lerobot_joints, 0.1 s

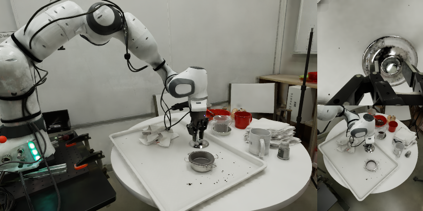R joints 1 57 -16 -89 24 144 58, 664 -161 37, 1 2 -100, 100 8 1, 40. Camera 47 -792 485, 51 81 -29, 83 -56 -7
{"j1.pos": 0.6, "j2.pos": 57.5, "j3.pos": -16.2, "j4.pos": -88.8, "j5.pos": 24.1, "j6.pos": 143.6, "j7.pos": 58.1, "grip.pos": 46}

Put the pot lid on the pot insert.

{"j1.pos": 0.8, "j2.pos": 58.6, "j3.pos": -16.6, "j4.pos": -87.6, "j5.pos": 23.5, "j6.pos": 143.0, "j7.pos": 59.3, "grip.pos": 46}
